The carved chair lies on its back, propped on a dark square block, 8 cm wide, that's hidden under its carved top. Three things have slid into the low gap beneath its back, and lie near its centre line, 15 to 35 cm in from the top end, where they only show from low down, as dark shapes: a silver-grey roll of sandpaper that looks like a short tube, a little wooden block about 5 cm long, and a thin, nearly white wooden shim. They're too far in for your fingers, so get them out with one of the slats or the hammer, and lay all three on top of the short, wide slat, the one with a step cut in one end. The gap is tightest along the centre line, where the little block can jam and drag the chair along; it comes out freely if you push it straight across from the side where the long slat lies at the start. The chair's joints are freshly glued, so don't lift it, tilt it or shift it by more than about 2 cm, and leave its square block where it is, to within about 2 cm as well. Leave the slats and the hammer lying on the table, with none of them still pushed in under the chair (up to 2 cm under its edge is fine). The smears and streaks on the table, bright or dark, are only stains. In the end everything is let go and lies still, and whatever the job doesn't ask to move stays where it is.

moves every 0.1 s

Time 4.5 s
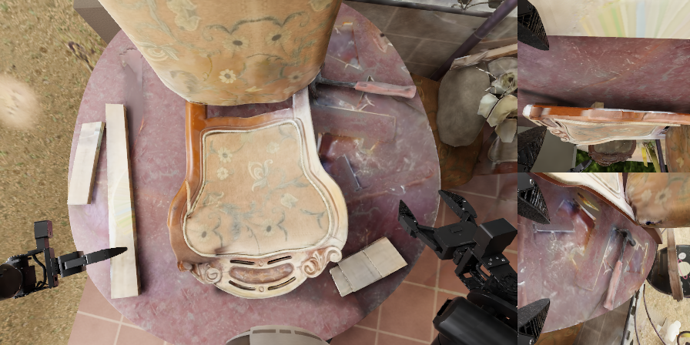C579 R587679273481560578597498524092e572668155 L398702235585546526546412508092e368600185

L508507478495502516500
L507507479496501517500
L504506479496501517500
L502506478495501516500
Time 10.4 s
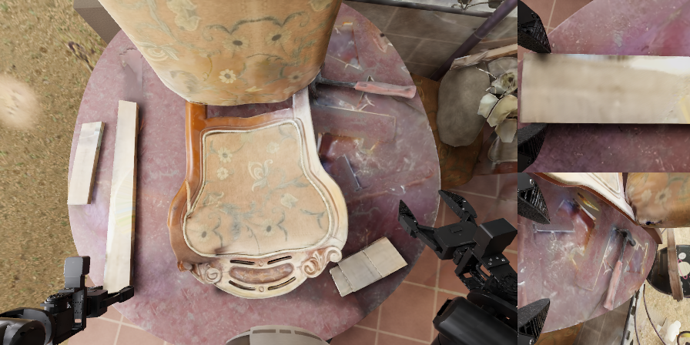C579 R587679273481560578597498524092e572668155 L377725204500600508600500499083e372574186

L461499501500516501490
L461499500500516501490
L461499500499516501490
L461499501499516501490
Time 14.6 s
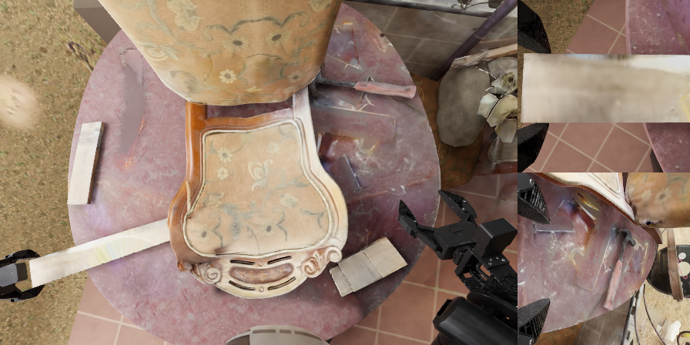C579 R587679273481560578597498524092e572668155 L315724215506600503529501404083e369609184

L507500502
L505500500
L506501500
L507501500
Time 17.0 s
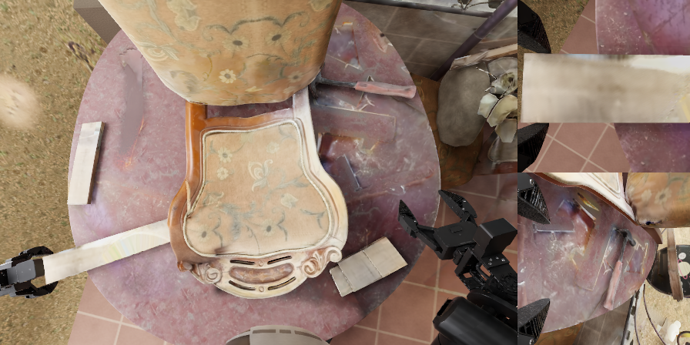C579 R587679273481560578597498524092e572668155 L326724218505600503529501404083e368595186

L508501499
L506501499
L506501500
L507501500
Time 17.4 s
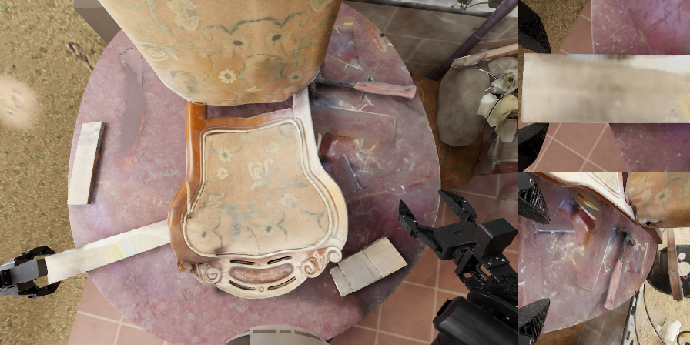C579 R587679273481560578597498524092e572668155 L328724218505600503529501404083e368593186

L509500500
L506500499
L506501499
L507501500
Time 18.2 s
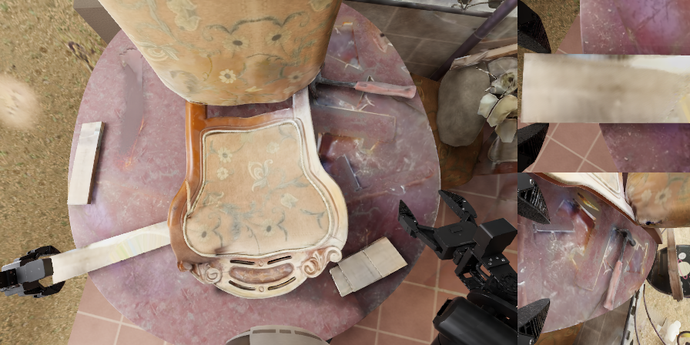C579 R587679273481560578597498524092e572668155 L332724218505600503529501404083e369590187

L508501500
L506501500
L506500500
L508501500
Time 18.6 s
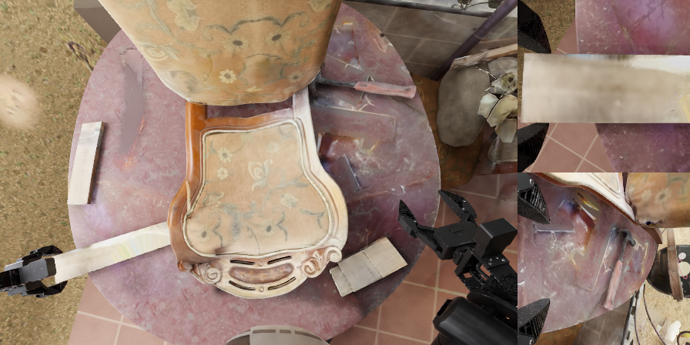C579 R587679273481560578597498524092e572668155 L334724218505600503529501404083e369589187

L509501500
L507501500
L506500500
L507500500
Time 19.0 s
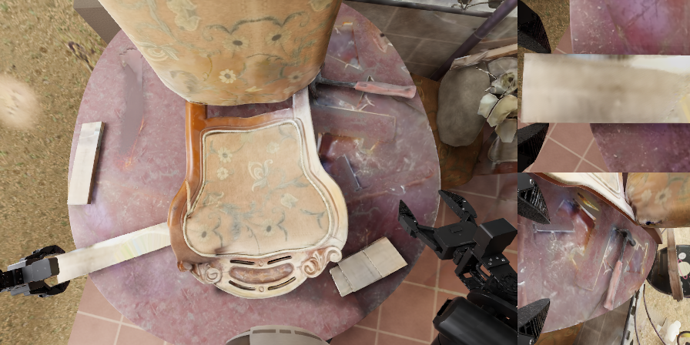C579 R587679273481560578597498524092e572668155 L336724219505600503529501404083e369588187

L508501500
L507501500
L507501500
L507500500
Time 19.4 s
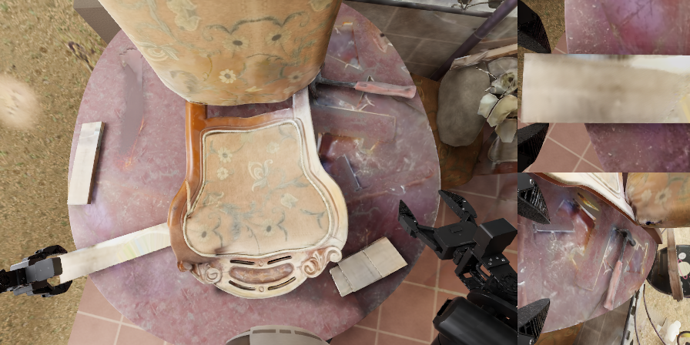C579 R587679273481560578597498524092e572668155 L338724219505600503529501404083e369587188

L508500500
L507500500
L507501500
L508501500
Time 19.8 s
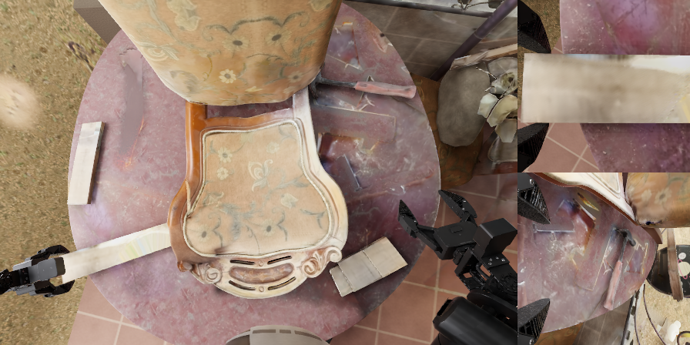C579 R587679273481560578597498524092e572668155 L339724219505600503529501404083e369586188

L509501500
L507500500
L506500501
L507500501
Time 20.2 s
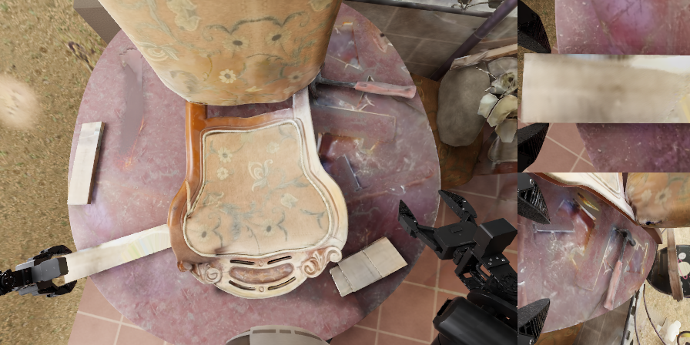C579 R587679273481560578597498524092e572668155 L341724219505600503529501404083e370585188

L509501501
L507501501
L507500501
L508500502
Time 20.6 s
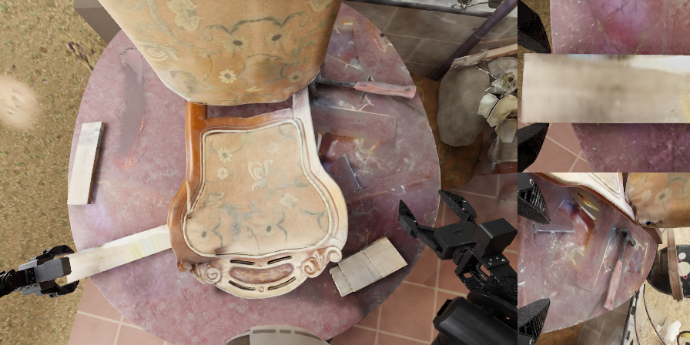C579 R587679273481560578597498524092e572668155 L343724219505600503529501404083e370584188

L509500502
L507501502
L507500501
L508500501
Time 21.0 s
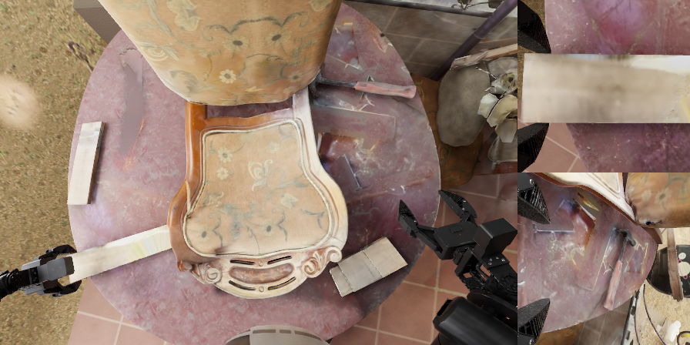C579 R587679273481560578597498524092e572668155 L345724219505600503529501404083e370583188

L509500501
L507501501
L507501502
L507500502
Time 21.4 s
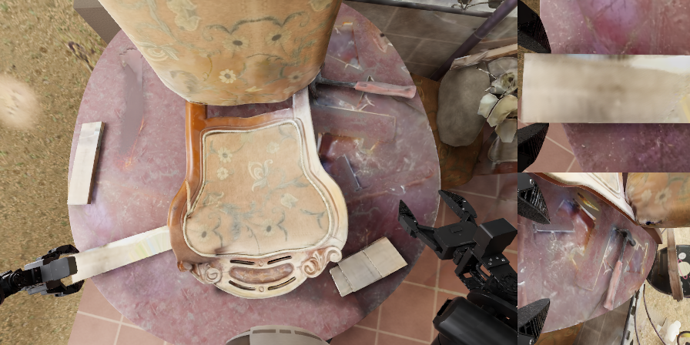C579 R587679273481560578597498524092e572668155 L347724219505600502529501404083e370582189

L509500502
L507500502
L507500502
L508500501
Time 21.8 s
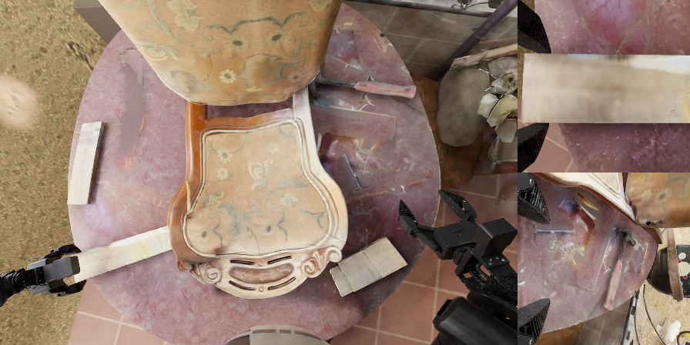C579 R587679273481560578597498524092e572668155 L349724219505600503529501404083e370581189

L509500502
L507500502
L507500502
L508500501
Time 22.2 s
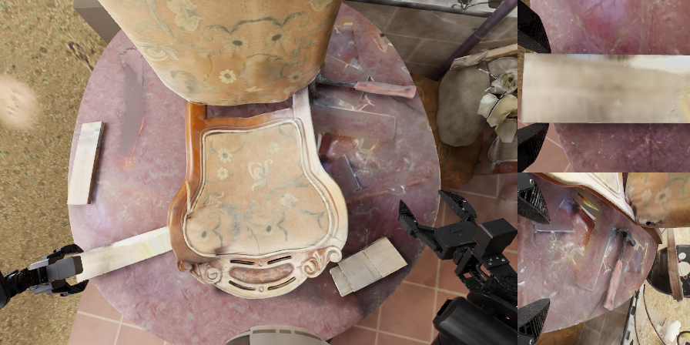C579 R587679273481560578597498524092e572668155 L351724219505600502529501404083e371581189

L509500502
L507500502
L507500502
L508500502
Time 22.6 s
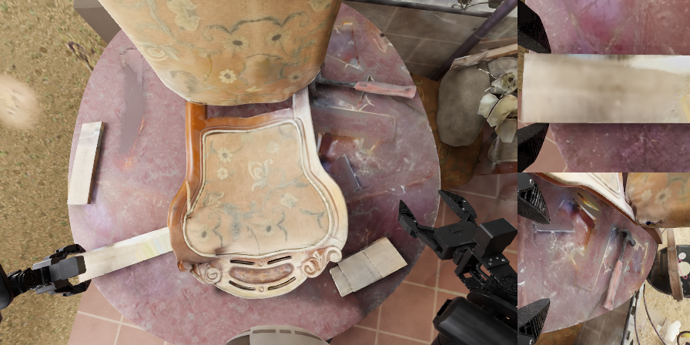C579 R587679273481560578597498524092e572668155 L353724220505600502529501404083e371580189

L509500502
L507500502
L505500502
L503500502
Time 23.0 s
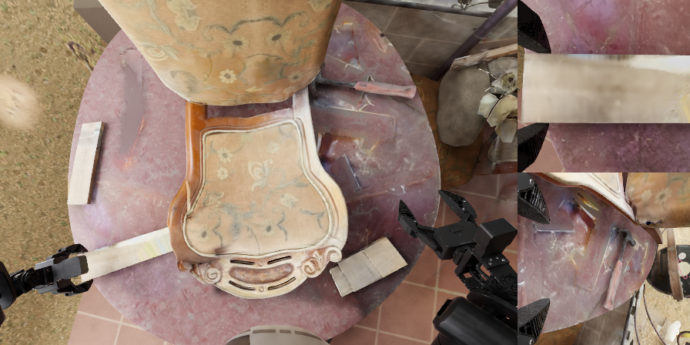C579 R587679273481560578597498524092e572668155 L354724220505600502529501404083e371580189

L503500502
L503500501
L503500501
L502500501
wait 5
L511501503
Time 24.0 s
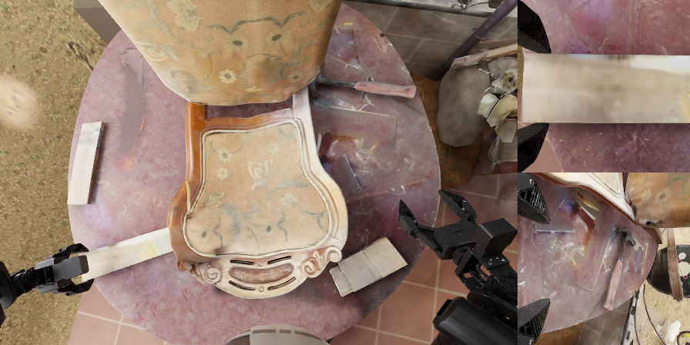C579 R587679273481560578597498524092e572668155 L355724220506600503529501404083e371580189

L522502505
L530502507500501499490
L531501507
L533500508
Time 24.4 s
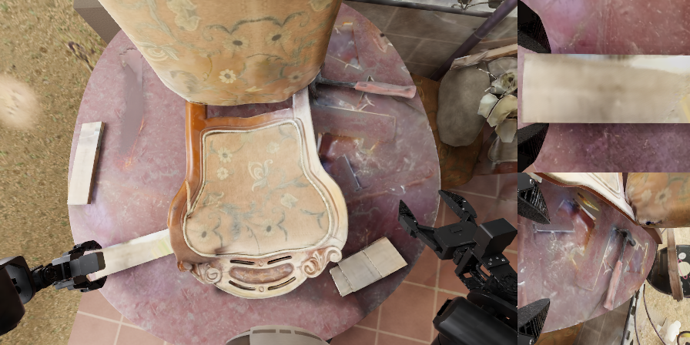C579 R587679273481560578597498524092e572668155 L366725222506600502528500404083e371579190

L536500509500501500490
L523500506
L524500506
L530501506500501500490
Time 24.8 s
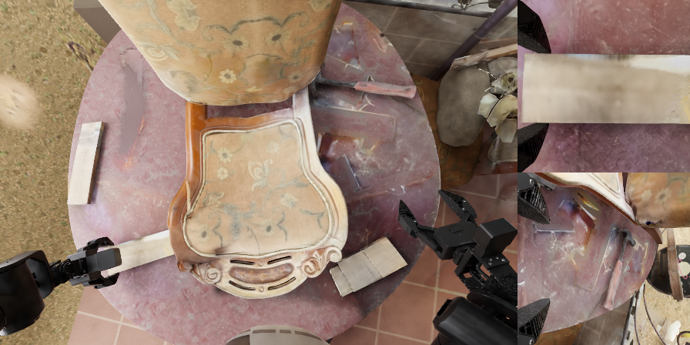C579 R587679273481560578597498524092e572668155 L376724225505600502527501404083e371579191

L525501506
L526501505
L529501505
L525500505
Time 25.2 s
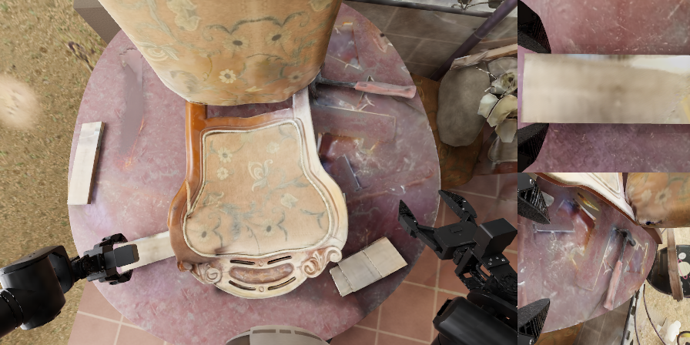C579 R587679273481560578597498524092e572668155 L387725228505600502526501404083e370583191

L527500505
L529501505499501500490
L540501508
L541501509
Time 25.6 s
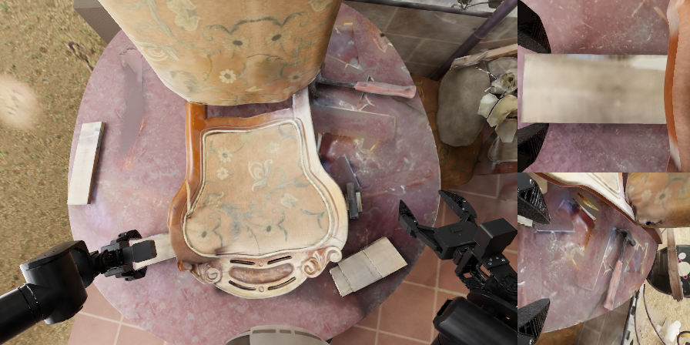C579 R587679273481560578597498524092e572668155 L398725231505600502526500403083e369589190

L526500505
L523500504
L521501503500501500490
L520501502
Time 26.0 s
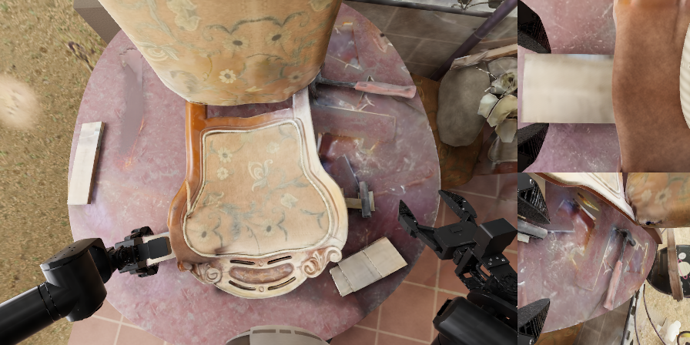C579 R587679273481560578597498524092e572668155 L407725233505600502525501403083e369598189

L518501501
L515501502
L517501502
L511500500
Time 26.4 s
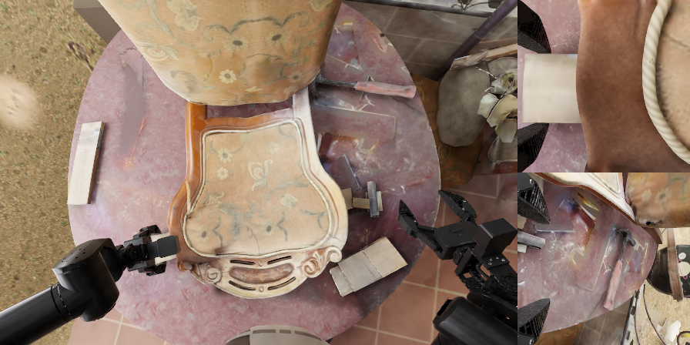C579 R587679273481560578597498524092e572668155 L412725234506600502524501403083e369605187

L509500499
L508500500
L509500501
L508500501
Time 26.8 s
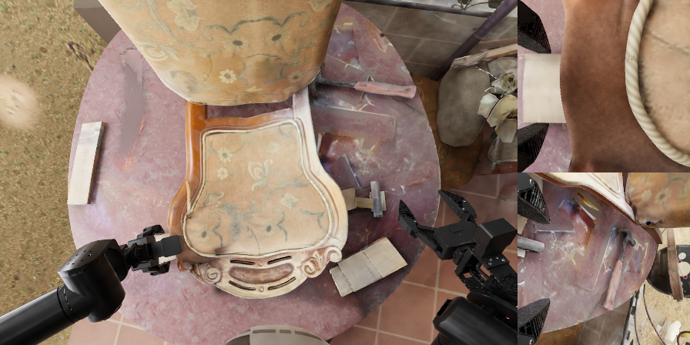C579 R587679273481560578597498524092e572668155 L414725234506600502524501403083e369610186

L508500501
L508501500
L507501499
L505501498
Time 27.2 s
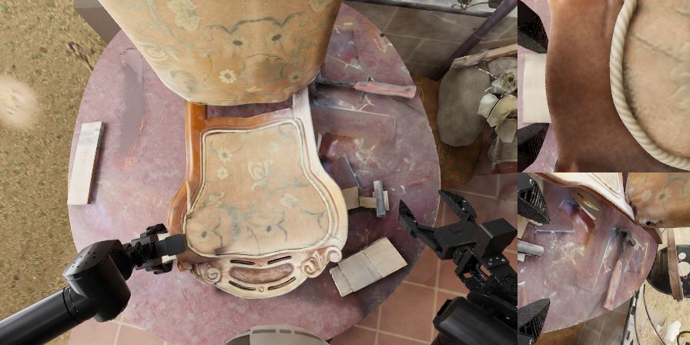C579 R587679273481560578597498524092e572668155 L416725235506600503524501403083e370613186

L503500498
L501500498
L501501498
L501501498
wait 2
L486500497
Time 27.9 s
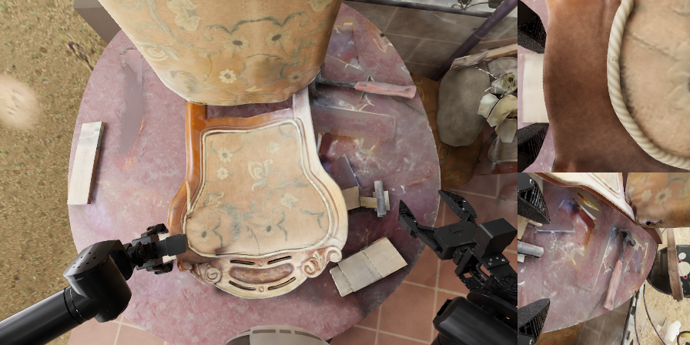C579 R587679273481560578597498524092e572668155 L417725234507600502524500403083e370611186

L471500496
L456499498
L465500499500499503490
Re508497496 L466500497
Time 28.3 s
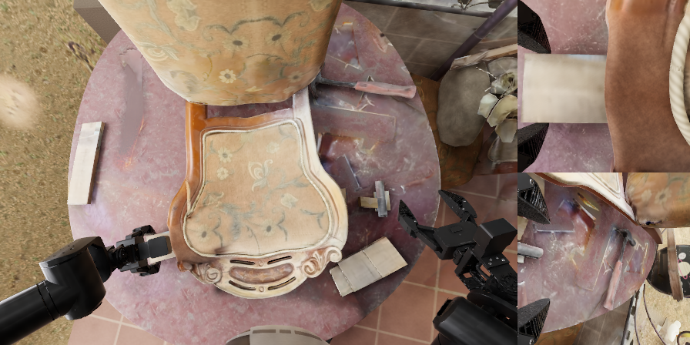C579 R587679274481560578597499525092e573668155 L407725233508600503524501403083e369595190

Re509496496 L464500496
R502500499 L454499496
L467500497499499503490
L469500497
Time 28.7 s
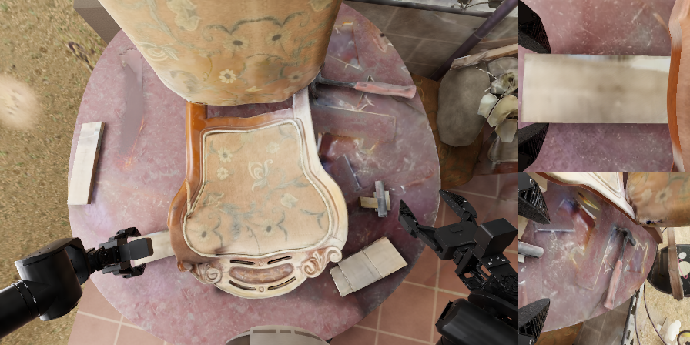C579 R587680273482560578597498524092e574667154 L395725232508600502524500403083e370586192

L466500497
Re508496496 L455499495
Re509496495 L467499496
R502500499 L469499497
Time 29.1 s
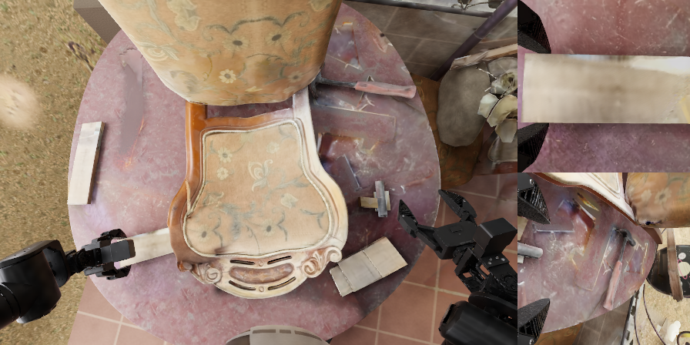C579 R587679274481560578597498524092e576667154 L383724231507600502524500403083e371582192

L466499497500499501490
L456499496
L468499497
L469499496500498502490
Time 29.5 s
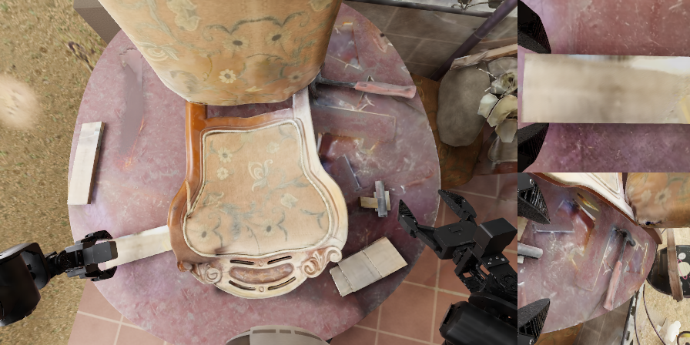C579 R587679274481560578597498525092e577667154 L372724230507600502525500403083e371581192

Re508496496 L465499494500497501490
Re508496495 L455499492500496502490
R502500499 L469498495500497502490
L471499493500495501490
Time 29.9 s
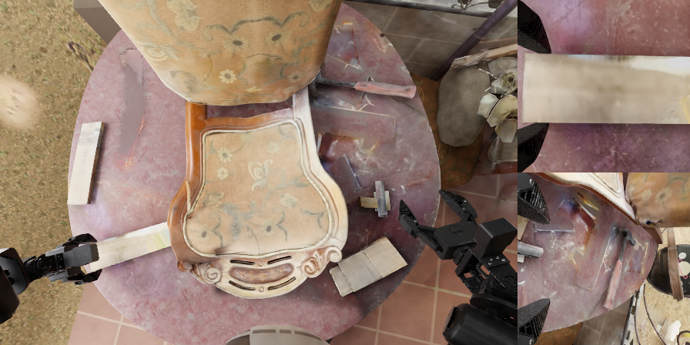C579 R587679273482560578597498524092e578666153 L360724227507600503529500404083e371581191

L468499490500493500490
L458499486500491502490
L472499490500494502490
Re507496496 L475500487500492501490
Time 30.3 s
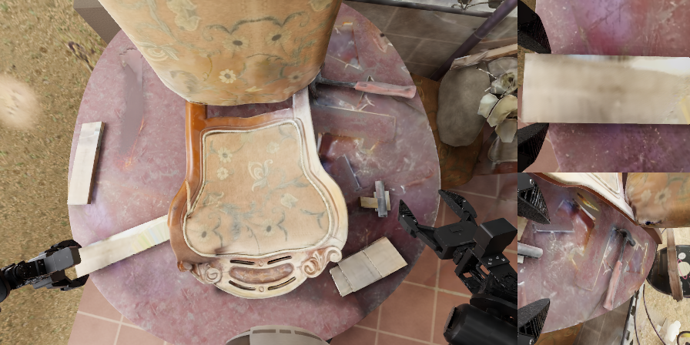C579 R587679274481560578597499525092e579666153 L349724223507600503538500408083e370582190

Re508496496 L472500484500488500490
R502501499 L468499483499488502490
L478499483500487502490
L487499483500484501490
